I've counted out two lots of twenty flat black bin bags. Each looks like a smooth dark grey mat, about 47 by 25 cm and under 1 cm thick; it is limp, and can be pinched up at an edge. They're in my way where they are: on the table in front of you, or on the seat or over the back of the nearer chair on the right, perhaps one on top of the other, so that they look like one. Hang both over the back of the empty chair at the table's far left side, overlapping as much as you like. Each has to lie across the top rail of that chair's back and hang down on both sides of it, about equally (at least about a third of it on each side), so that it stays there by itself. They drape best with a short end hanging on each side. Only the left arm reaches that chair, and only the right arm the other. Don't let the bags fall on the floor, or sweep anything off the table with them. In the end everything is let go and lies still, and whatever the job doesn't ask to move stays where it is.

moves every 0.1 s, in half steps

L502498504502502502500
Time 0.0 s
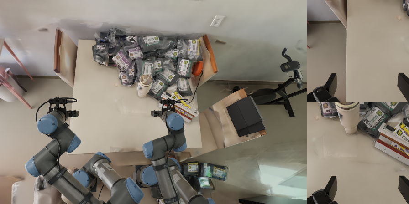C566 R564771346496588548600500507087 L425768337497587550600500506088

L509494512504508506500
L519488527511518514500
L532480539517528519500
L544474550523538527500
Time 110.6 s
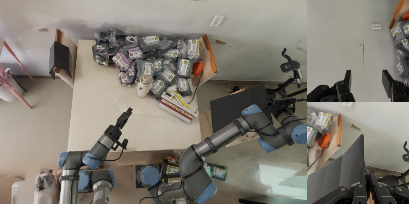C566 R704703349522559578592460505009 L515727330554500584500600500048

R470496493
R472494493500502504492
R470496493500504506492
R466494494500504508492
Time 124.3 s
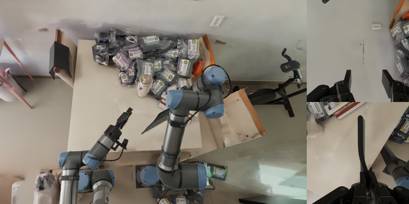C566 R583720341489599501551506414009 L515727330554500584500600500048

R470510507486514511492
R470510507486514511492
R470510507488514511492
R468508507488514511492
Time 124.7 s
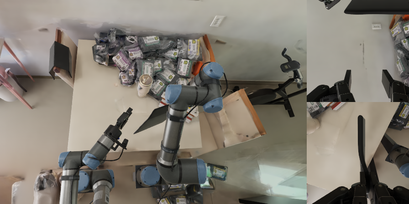C566 R577721342483598495543503410009 L515727330554500584500600500048

R470508507488514511492
R470506509492510506492
R470506509496506502492
R468506509
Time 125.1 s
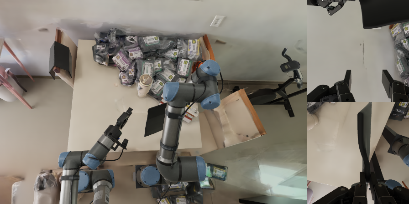C566 R572722344479597492537500407009 L515727330554500584500600500048

R468506507500502498492
R468504507
R468504507
R470504507500502498492
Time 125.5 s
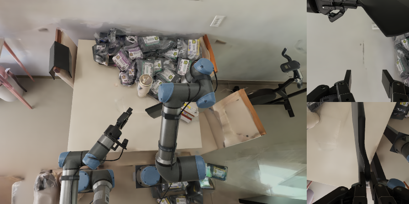C566 R566723346480598492537500407009 L515727330554500584500600500048

R476504505
R476502507
R474502507
R468502509500500498492
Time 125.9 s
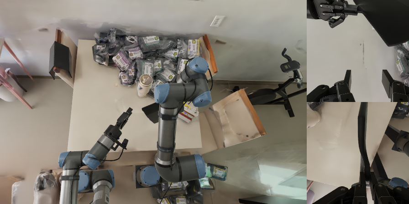C566 R561724347481598492536500407009 L515727330554500584500600500048

R468502509500502496492
R468500511
R470502511502502498492
R470502511
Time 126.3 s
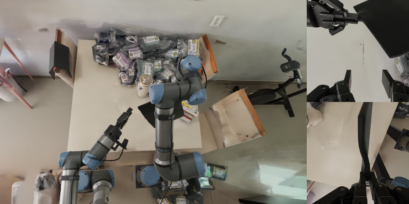C566 R556724349482598493535500406009 L515727330554500584500600500048

R472502509502500498492
R472500509500500496492
R470502511
R468502511500502498492
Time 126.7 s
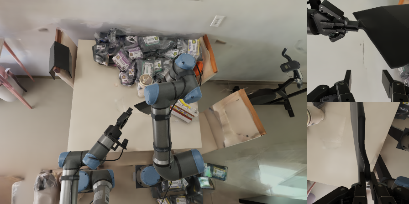C566 R550724351484599494535500406009 L515727330554500584500600500048

R468502509502502498492
R470502511
R470502509500502496492
R470502509
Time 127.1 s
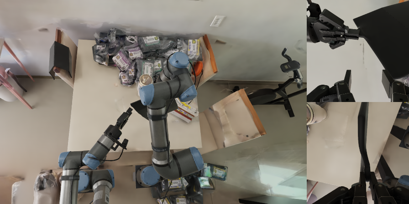C566 R545724352486599495534500406009 L515727330554500584500600500048

R470502509
R472502511502500498492
R470502511
R470502511502502496492
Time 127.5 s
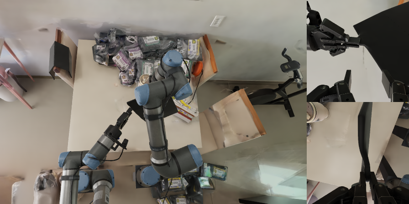C566 R539725354487599495533500406009 L515727330554500584500600500048

R470502511
R469502513
R468502511500500498492
R468502511
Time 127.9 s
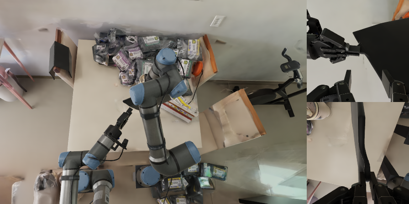C566 R534725356488599496533500405008 L515727330554500584500600500048

R472502509500502496492
R472502511
R470502511
R468502511502500498492
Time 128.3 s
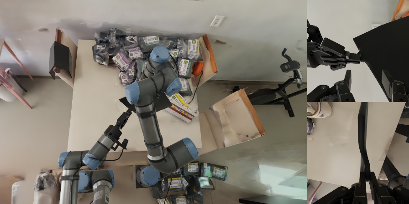C566 R528725358490599496532499405008 L515727330554500584500600500048

R468502509
R470502511502502496492
R470502511
R468502511
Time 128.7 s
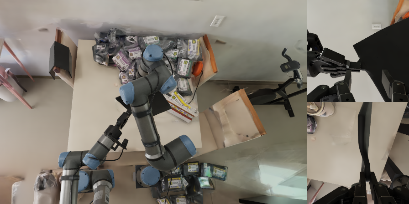C566 R523725360491600497531500405008 L515727330554500584500600500048

R470502509500500498492
R474504509
R478504509500502496492
R478502509
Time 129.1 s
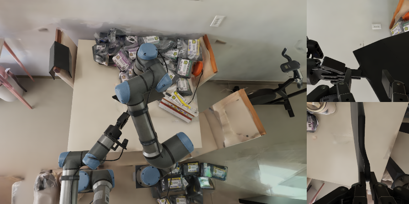C566 R518725361493600497530500405008 L515727330554500584500600500048

R480502507
R482502507
R484502505500500498492
R484502507
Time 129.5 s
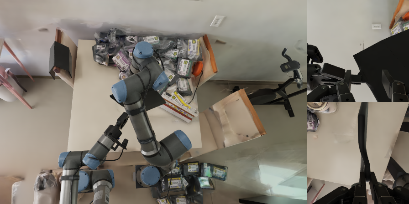C566 R515725362493600498530500405008 L515727330554500584500600500048

R488502505
R490502504
R490502504
R490502504500502498492
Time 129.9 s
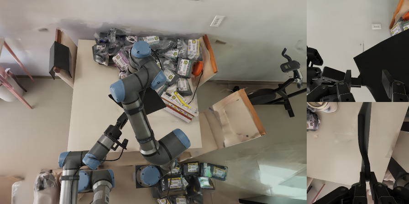C566 R513726363494600498530500405008 L515727330554500584500600500048

R490502504
R492502502
R494502502
R494502502
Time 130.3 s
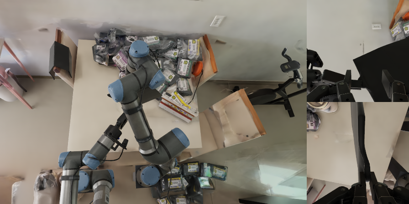C566 R512726364494600498529500404008 L515727330554500584500600500048

R494500502
R494502502
R494502502
R494502502
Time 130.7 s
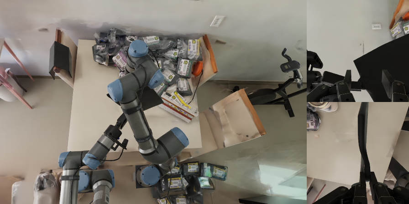C566 R511726364494600498529500404008 L515727330554500584500600500048

R494502502502500498492
R494502502
R494502502
R496498502
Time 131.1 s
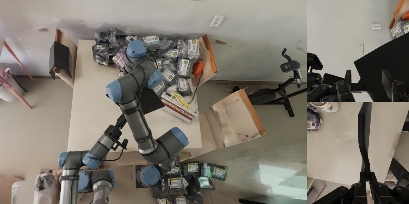C566 R510726364495600499529500404009 L515727330554500584500600500048

R496500502
R496502502
R496502502
hold
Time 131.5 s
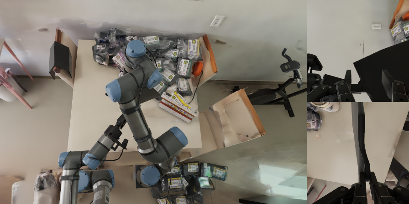C566 R509726364495600499529500404009 L515727330554500584500600500048

hold
hold
hold
hold
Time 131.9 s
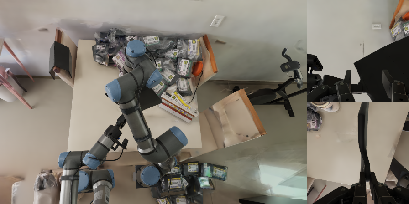C566 R509726365495600499529500404009 L515727330554500584500600500048

hold
hold
hold
hold
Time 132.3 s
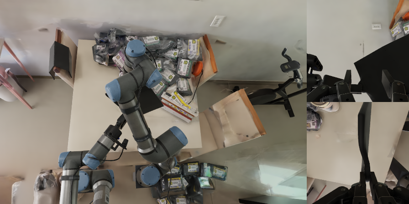C566 R509726365495600499529500404009 L515727330554500584500600500048

hold
hold
hold
hold
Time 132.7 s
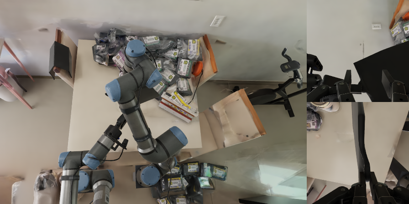C566 R509726365495600499529500404009 L515727330554500584500600500048

hold
hold
hold
hold
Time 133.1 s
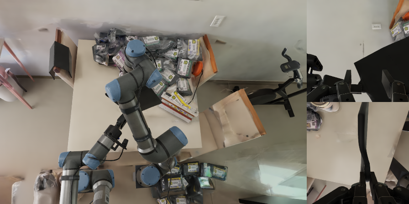C566 R509726365495600499529500404009 L515727330554500584500600500048

hold
hold
hold
hold
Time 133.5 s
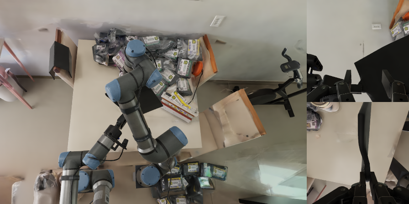C566 R509726365495600499529500404009 L515727330554500584500600500048

hold
hold
hold
hold
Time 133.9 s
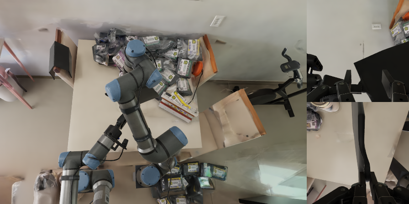C566 R509726365495600499529500404009 L515727330554500584500600500048

hold
hold
hold
hold
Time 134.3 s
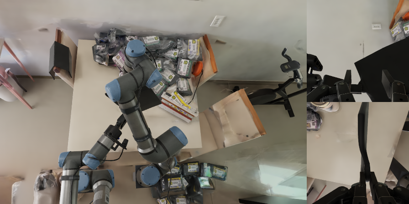C566 R509726365495600499529500404009 L515727330554500584500600500048

hold
hold
hold
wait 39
R500502498494500508492
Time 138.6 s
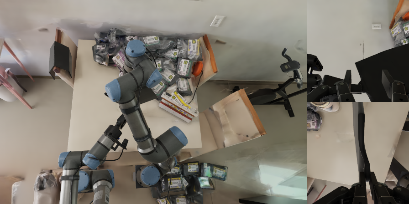C566 R509726365495600498529500404008 L515727330554500584500600500048

R498504496487500531492
R496500498482500553492
R498494500486500551492
R500490500495500528492
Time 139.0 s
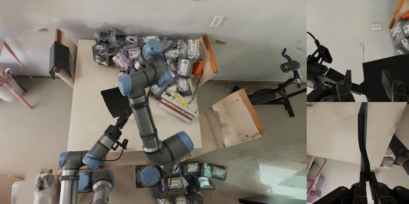C566 R508726365469594490529499404008 L515727330554500584500600500048

R502496498500500506492
hold
hold
hold
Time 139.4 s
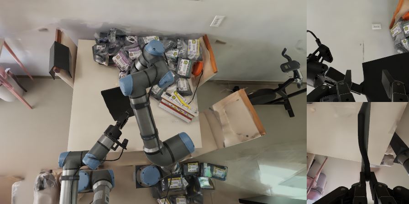C566 R508726365468594490529500404008 L515727330554500584500600500048

hold
hold
hold
hold
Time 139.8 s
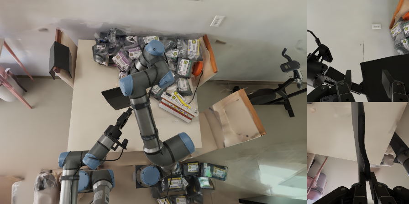C566 R508726364468594490529500404008 L515727330554500584500600500048

hold
hold
hold
hold
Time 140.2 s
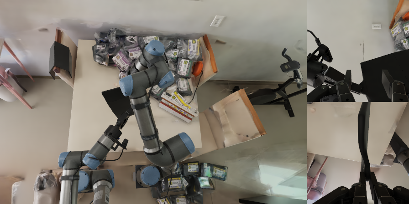C566 R508726364468594490529500404008 L515727330554500584500600500048

hold
hold
hold
hold
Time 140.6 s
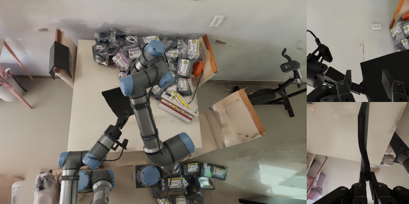C566 R508726364468594490529500404008 L515727330554500584500600500048

hold
hold
hold
hold
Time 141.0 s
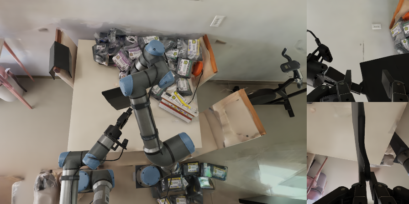C566 R508726364468594490529500404008 L515727330554500584500600500048

hold
hold
hold
hold
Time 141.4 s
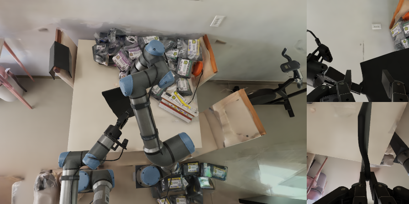C566 R508726364468594490529500404008 L515727330554500584500600500048

hold
hold
hold
hold
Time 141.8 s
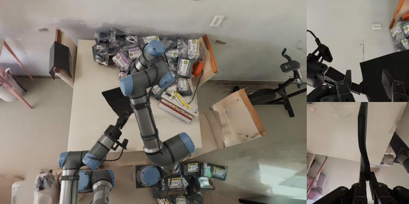C566 R508726364468594490529500404008 L515727330554500584500600500048

hold
hold
hold
hold
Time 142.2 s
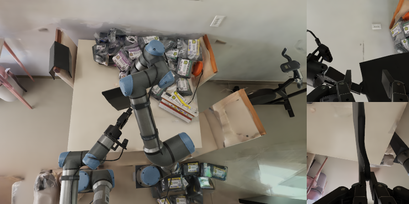C566 R508726364468594490529500404008 L515727330554500584500600500048

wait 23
L498498508
L491496530502498494500
L483494561503498488500
L470498587505498482500
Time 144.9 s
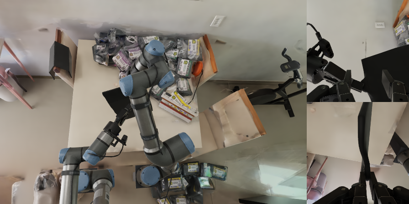C566 R508726364468594490529500404008 L513726337554496584505600502048

L461506602505500482500
L451516604505500480500
L448524596505500482500
L450530580505502484500
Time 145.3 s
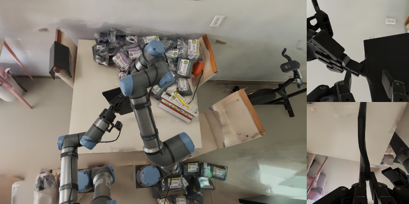C566 R508726364468594490529500404008 L504729355553486584517598505048

L459530562503502488500
L472522539502502492500
L487510517
L496502504
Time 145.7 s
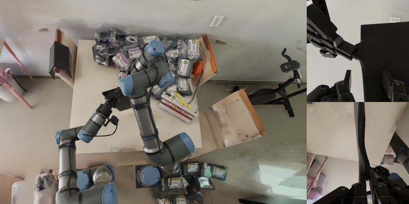C566 R508726364468594490529500404008 L499733361553483583522597506048

hold
hold
hold
hold
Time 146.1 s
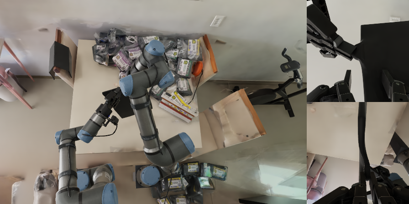C566 R508726364468594490529500404008 L499733361553483583522597506048

hold
hold
hold
hold
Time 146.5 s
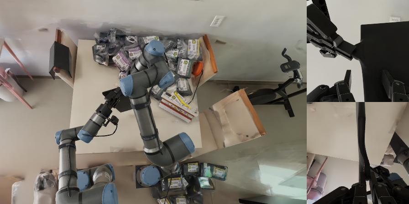C566 R508726364468594490529500404008 L499733362553483583522597506048

hold
hold
hold
hold
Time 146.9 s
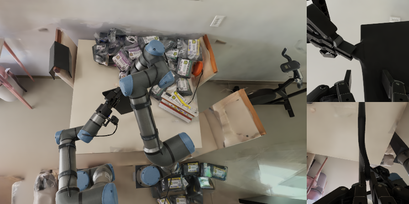C566 R508726364468594490529500404008 L499733362553483583522597506048

hold
hold
hold
hold
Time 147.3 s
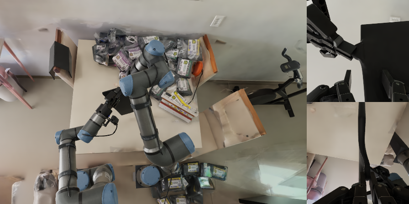C566 R508726364468594490529500404008 L499733362553483583522597506048

hold
hold
hold
hold
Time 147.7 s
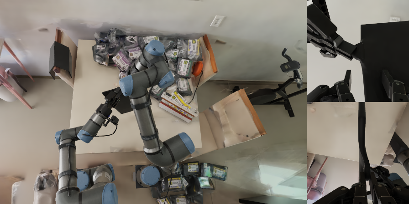C566 R508726364468594490529500404008 L499733362553483583522597506048

hold
hold
hold
hold
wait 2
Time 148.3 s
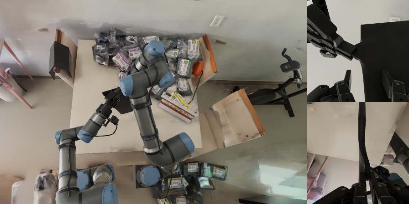C566 R508726364468594490529500404008 L499733362553483583522597506048

L500500500500500500460
L500500500500500500460
L500500500500500500460
L500500500500500500466
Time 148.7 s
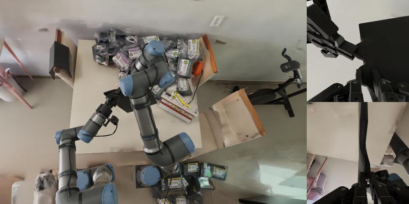C566 R508726364468594490529500404005 L499733362553483583522597507016

L500502500500500500481
L500500500500498502488
L500500500500500500489
L502500498500500500490
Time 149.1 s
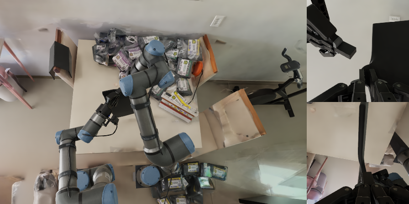C566 R508725364468594490529500404001 L499733362552483583521597506010

L500498498500500500490
L500500500500498502490
hold
hold
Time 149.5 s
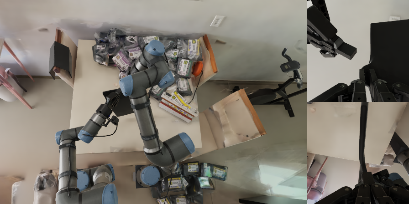C566 R508725364468594490529500404001 L499733361552483584521598507010

hold
hold
hold
hold
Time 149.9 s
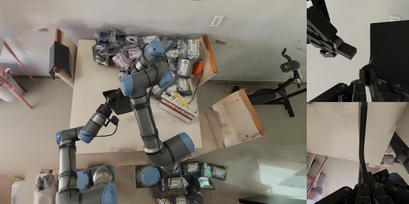C566 R508725364468594490529500404001 L499733361552483584521598507010

hold
hold
hold
hold
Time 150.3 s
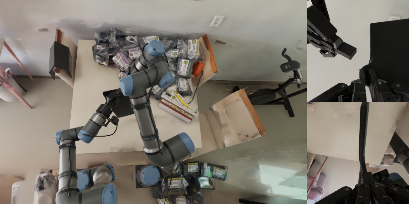C566 R508725364468594490529500404001 L499733361552483584521598507010

hold
hold
hold
hold
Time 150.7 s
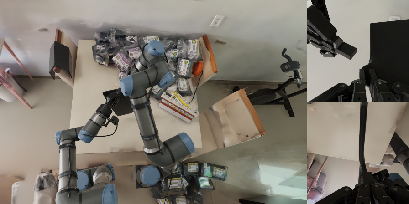C566 R508725364468594490529500404001 L499733361552483584521598507010

hold
hold
hold
hold
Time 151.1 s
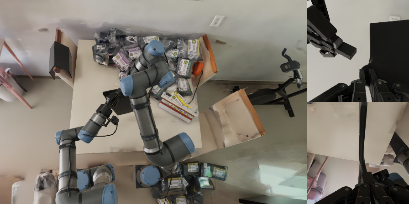C566 R508725364468594490529500404001 L499733361552483584521598507010

hold
hold
hold
hold
